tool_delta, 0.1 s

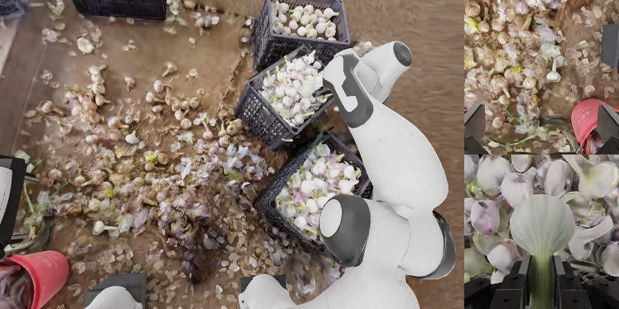R 441 732 446, -14 97 20, 88 3 47, 15. L -294 437 7, -2 100 -3, 3 -3 -100, 85. Camera 1067, 13 96 25, 99 -14 0

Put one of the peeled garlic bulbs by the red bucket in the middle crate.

R507509525499500501486 L500500500
